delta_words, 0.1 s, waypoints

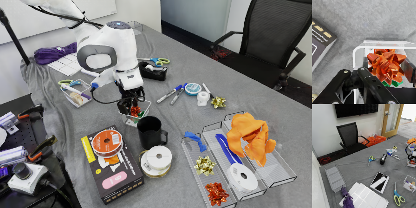R -126 554 571, -2 100 -1, 39 2 92, 56. Camera 609, -4 67 74, 100 5 0

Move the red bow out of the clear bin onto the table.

R right 3 down 1 tipright 1 close 1
